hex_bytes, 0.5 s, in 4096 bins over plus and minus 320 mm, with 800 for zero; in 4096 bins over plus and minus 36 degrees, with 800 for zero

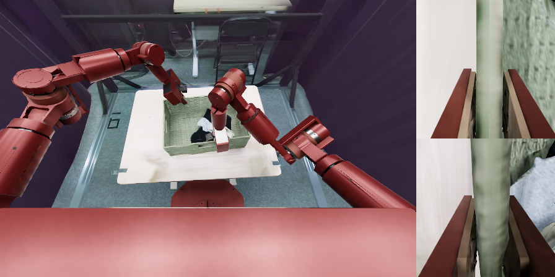R 52 570 257, 8 100 1, -14 0 99, 9. L -121 569 490, 37 93 4, 13 -1 -99, 10. Base. Head 0 64. Camera 701, 0 90 44, 100 0 0

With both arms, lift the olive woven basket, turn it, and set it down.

800800800800800800FFF800800800800800800FFF82083F8A1800800
